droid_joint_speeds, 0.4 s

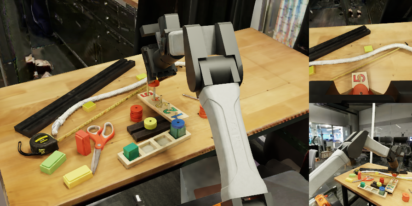R joints -7 145 119 -16 -13 -8, 633 -45 88, 75 13 -65, 14 -99 -4, 33. Camera -289 263 669, 78 -26 -57, -32 -95 0

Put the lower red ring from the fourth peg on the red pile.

[0.10, -0.32, -0.40, 0.32, 0.12, 0.13, 0.62]
